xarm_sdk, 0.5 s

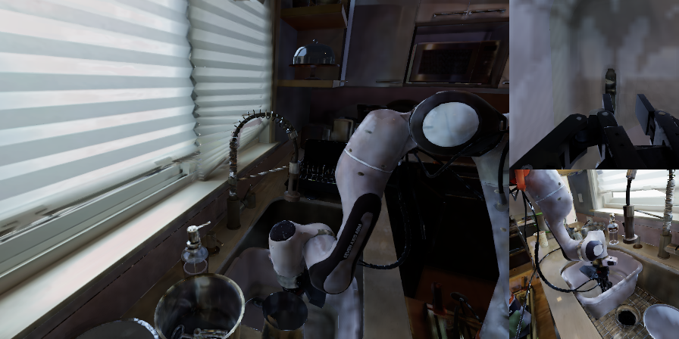R 440 -63 -160, -12 -23 -96, -5 97 -23, 29. Camera 311 525 529, 42 -84 -34, -89 -45 1
arm.set_servo_cartesian([440.2, -63.0, -159.5, -166.7, -7.6, -178.7])
arm.set_gripper_position(280)

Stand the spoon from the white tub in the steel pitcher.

arm.set_servo_cartesian([447.6, -70.1, -179.4, -165.1, -7.5, -178.2])
arm.set_gripper_position(279)
